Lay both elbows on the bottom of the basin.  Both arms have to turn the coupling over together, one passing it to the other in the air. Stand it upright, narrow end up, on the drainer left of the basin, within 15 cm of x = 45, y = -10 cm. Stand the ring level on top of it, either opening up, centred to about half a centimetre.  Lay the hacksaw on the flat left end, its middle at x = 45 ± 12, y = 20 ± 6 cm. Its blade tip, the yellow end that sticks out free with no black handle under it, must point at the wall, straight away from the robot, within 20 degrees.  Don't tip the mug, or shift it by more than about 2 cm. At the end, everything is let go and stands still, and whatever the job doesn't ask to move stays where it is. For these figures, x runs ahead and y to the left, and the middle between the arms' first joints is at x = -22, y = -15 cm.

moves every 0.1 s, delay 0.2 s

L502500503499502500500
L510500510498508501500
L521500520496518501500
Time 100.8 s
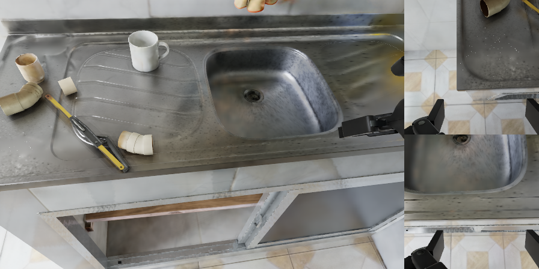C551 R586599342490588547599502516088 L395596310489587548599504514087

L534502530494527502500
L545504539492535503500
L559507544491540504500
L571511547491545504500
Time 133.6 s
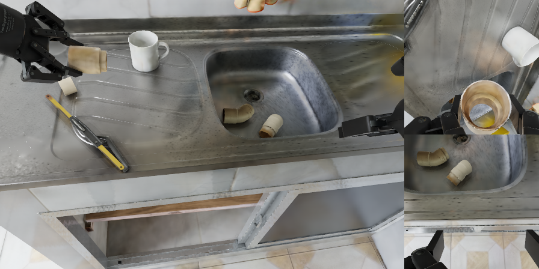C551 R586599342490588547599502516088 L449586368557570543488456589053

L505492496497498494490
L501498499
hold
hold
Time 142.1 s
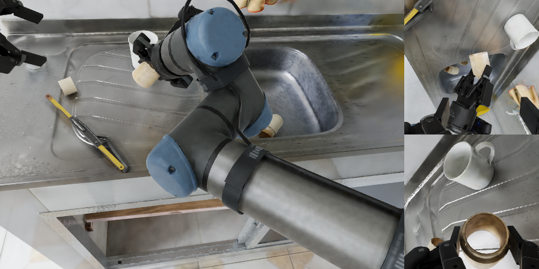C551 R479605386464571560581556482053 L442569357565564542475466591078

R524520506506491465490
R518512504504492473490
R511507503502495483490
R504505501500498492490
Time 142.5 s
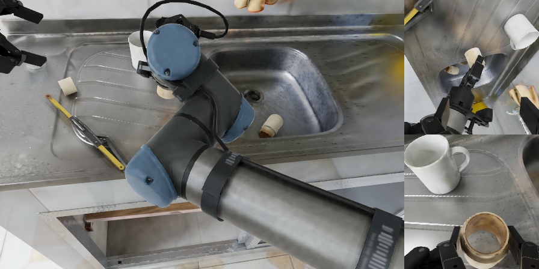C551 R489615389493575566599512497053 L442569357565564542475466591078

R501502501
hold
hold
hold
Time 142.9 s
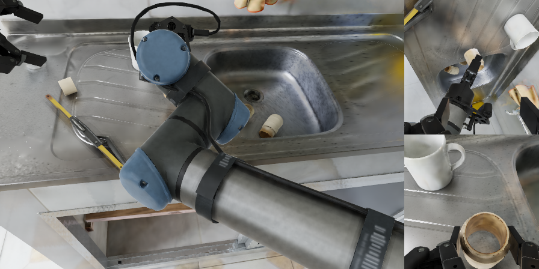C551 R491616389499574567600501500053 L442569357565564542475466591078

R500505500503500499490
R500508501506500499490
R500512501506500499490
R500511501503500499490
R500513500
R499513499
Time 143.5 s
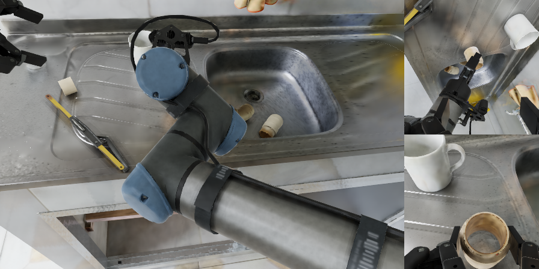C551 R491618390500570571600500500053 L442569357565564542475466591078

R500512499
R500510500
R500507500
R500506500
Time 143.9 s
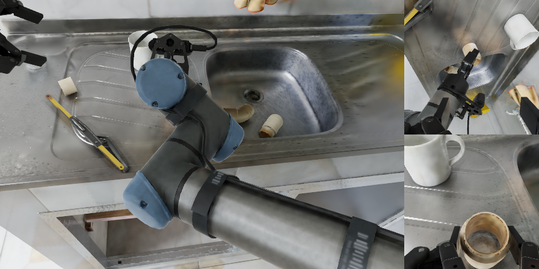C551 R491622390500570571600500500053 L442569357565564542475466591078

R500503500500500500523
R500502500500500500523
R500501500500500500523
R500501500500500500516
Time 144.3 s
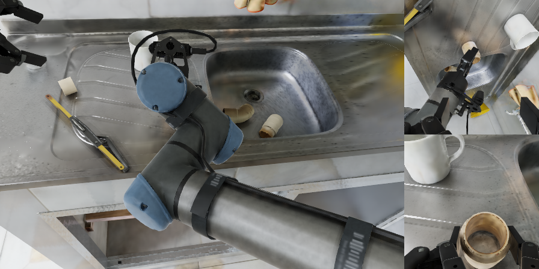C551 R491624390500570571600500500056 L442569357565564542475466591078

R500492491
R499483482
R499469468500500500512
R499460461501500500512
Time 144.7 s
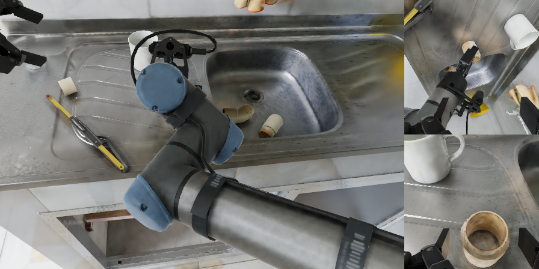C551 R491623388500570571600500500076 L442569357565564542475466591078

R499469471501500501511
R499485487
hold
hold
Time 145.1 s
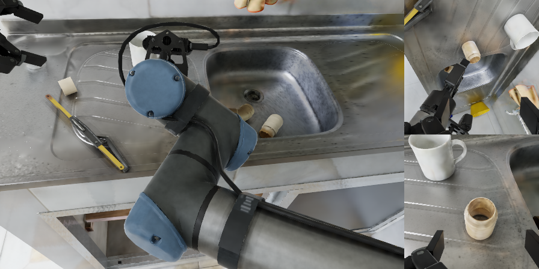C551 R491612377500570572600500500087 L442569357565564542475466591078

hold
R510498501499500499500
R535493503496500498500
R572485501492499497500
R606479495488498497500
R628477482487496498500
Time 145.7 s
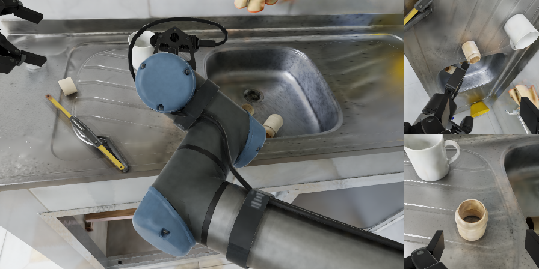C551 R498611378501572570600498500087 L442569357565564542475466591078

R638478466486495499500
R635481448488494501500
R623485434489493503500
R604490427492493504500
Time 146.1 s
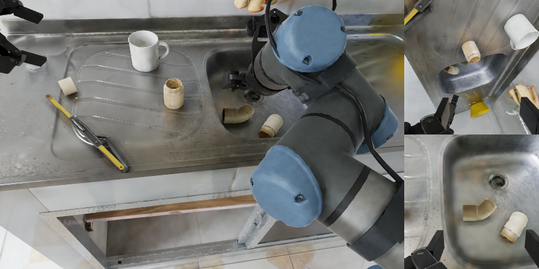C551 R543603372500582557600496505087 L442569357565564542475466591078

R581493430494493504500
R556497441496494503500
R532499461498496502500
R514500482
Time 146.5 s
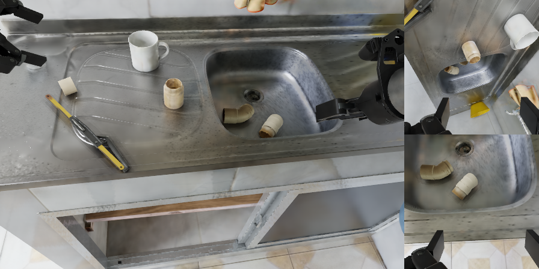C551 R577599351493587549599500513087 L442569357565564542475466591078

R503500496
hold
hold
hold
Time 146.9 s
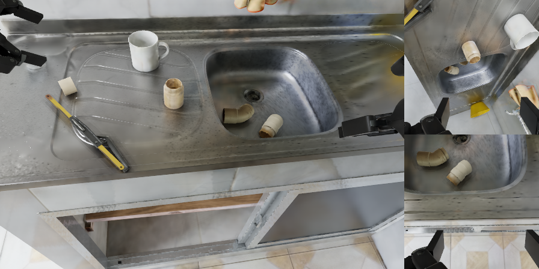C551 R586599342490588547599502516087 L442569357565564542475466591078

L493510508498497499500
L476536530492492498500
L455572555485485496500
L442601571479480494500
L440614568478478493500
L449606555481480494500
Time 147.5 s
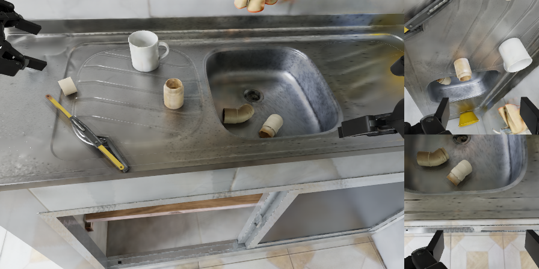C551 R586599342490588547599502516087 L431584369562566542463478590078

L466575533487486496500
L485536514494493498500
L496510503
hold
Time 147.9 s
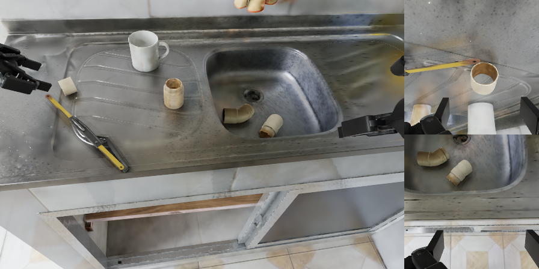C551 R586599342490588547599502516087 L414618386558570541443499582078

hold
hold
L503504503500502500487
L507507505500504501487
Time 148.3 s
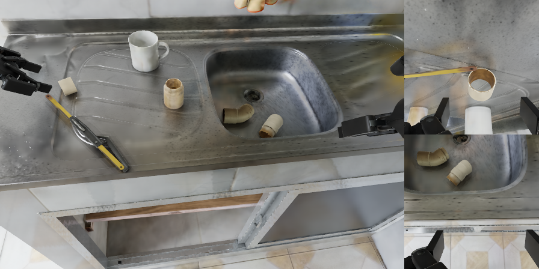C551 R586599342490588547599502516087 L414619387558570541442500581078

L510510507500504501487
L510511507
L510512507
L511512506
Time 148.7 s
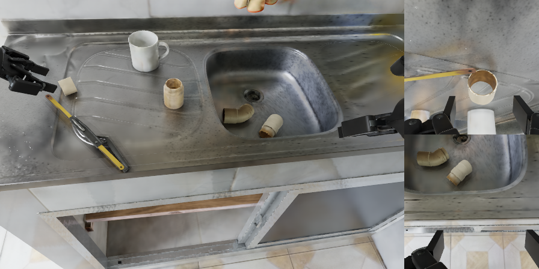C551 R586599342490588547599502516087 L416621388559571539445500583065

L511512505
L510512505
L510513506
L510512506
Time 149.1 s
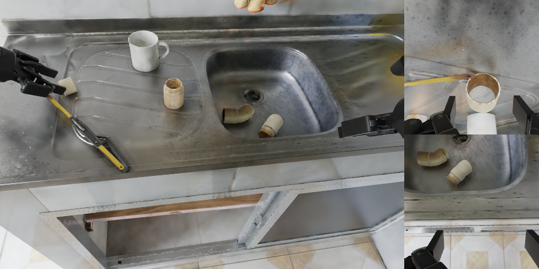C551 R586599342490588547599502516087 L420625391559571539445499583065

L509510505
L507508503
L505506502499501500460
L503504501499501500460
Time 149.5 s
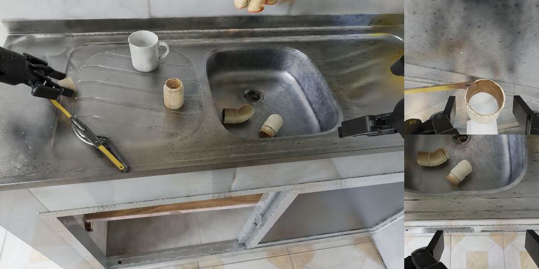C551 R586599342490588547599502516087 L423629393559571539445500583065

L502502501500500500460
L501501500500500500460
L501500500500500500460
L501500499499500500460
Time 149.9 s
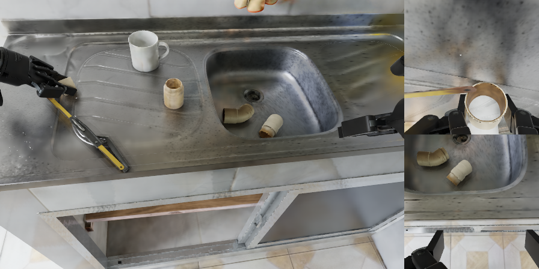C551 R586599342490588547599502516087 L423630394559571539445500584041

L500496500500500500460
L500492500
L500475500
L500460500
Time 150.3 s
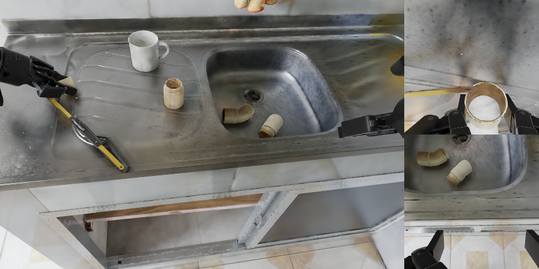C551 R586599342490588547599502516087 L424630393559571538445500584041

L499450483504505504490
L499451466507510508490
L498452453509513511490
L499453453509513511490
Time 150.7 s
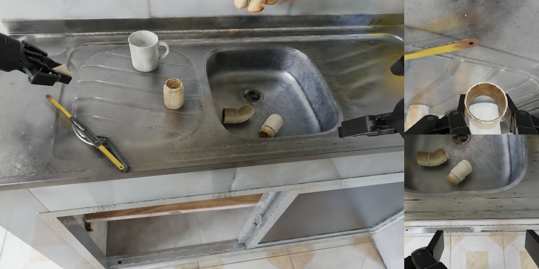C551 R586599342490588547599502516087 L424617390559572538448497585041

L498452453509513511490
L498451452509513511490
L498468470506508507490
L499485487503503503490
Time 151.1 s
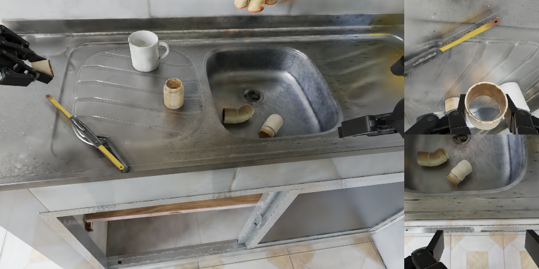C551 R586599342490588547599502516087 L424600373554576536464482592041

hold
hold
hold
L502502500501502502490
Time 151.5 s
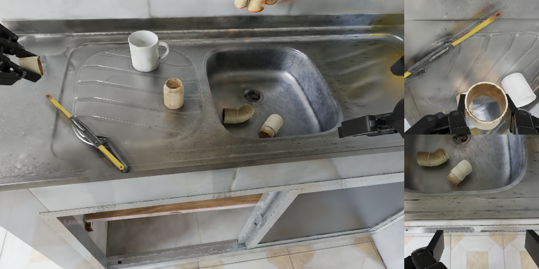C551 R586599342490588547599502516087 L424594368552577537470476592041

L507506502504506505490
L515513505508513511490
L523518507512520516490
L530522509515526522490
L536525511518531525490
L542525514520534529490
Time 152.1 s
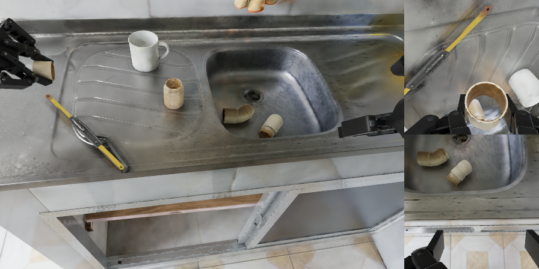C551 R586599342490588547599502516087 L428598370548580536486467593041

L547524514522537530490
L552521513524538532490
L555518511525539532490
L558512508525538533490
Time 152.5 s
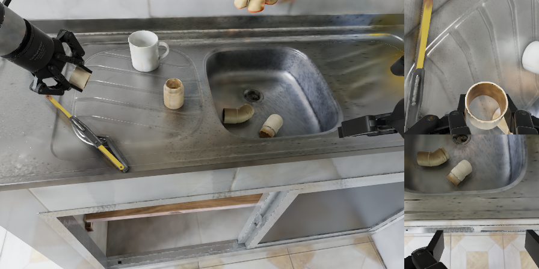C551 R586599342490588547599502516087 L444608376532586540545450574041

L558507505525536532490
L557503501524533531490
L555499497523530528490
L551496493520526526490
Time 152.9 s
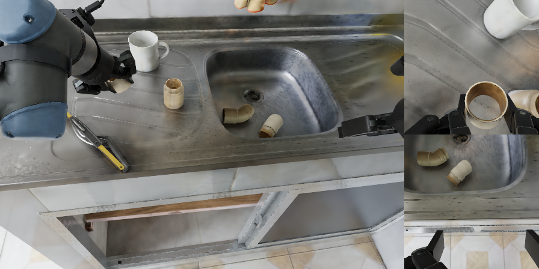C551 R586599342490588547599502516087 L465612379518582554589463528041

L545495491518522522490
L536495490515517518490
L527495491511513513490
L517496494507508508490
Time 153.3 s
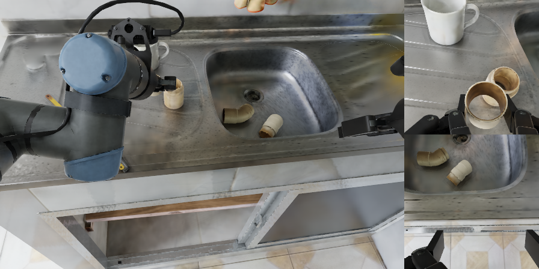C551 R586599342490588547599502516087 L481611378512574567599489494041

L507498497503503504490
L501500499
hold
hold
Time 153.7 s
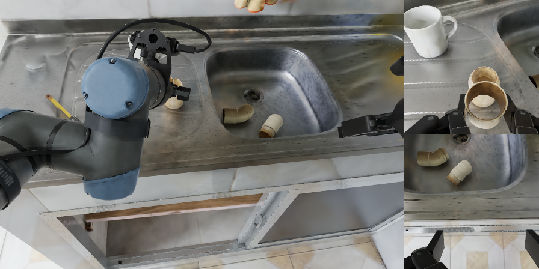C551 R586599342490588547599502516087 L488609376511568573598503482041

hold
L502500506
L504500511
L505500515
L505501515
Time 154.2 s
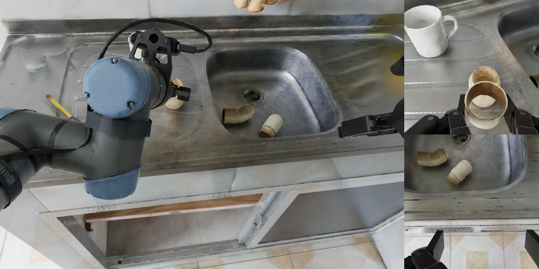C551 R586599342490588547599502516087 L488610377511568572598503482041

L504501515
L504501515
L504500515
L504500515
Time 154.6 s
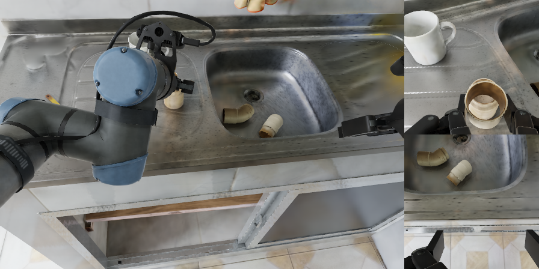C551 R586599342490588547599502516087 L490610383511568572598503482041

L504500515
L504501515
L503502510
L501504504
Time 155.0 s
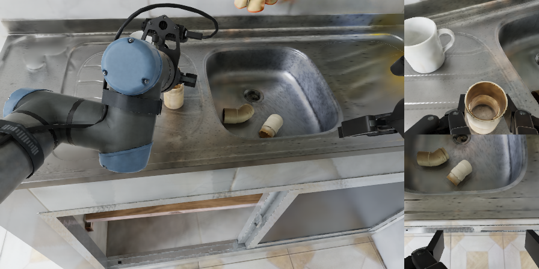C551 R586599342490588547599502516087 L491610387511568572598503482041

L500505500
L500507500
L500507500
L500507500
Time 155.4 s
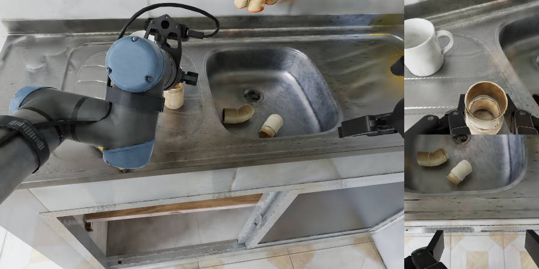C551 R586599342490588547599502516087 L492611390511568572598503482041

L500505500
L500504500
L500502500
hold
